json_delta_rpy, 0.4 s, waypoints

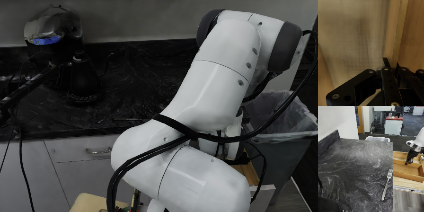R 474 -91 93, 17 4 -98, -27 96 -1, 8. Camera -283 -45 976, 75 20 -63, 26 -97 0

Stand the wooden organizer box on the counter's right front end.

{"arm": {"position": {"x": -12.3, "y": -2.9, "z": 83.2}, "rotation": {"roll": 0.3, "pitch": 0.6, "yaw": 4.8}, "grip": 0.00}}
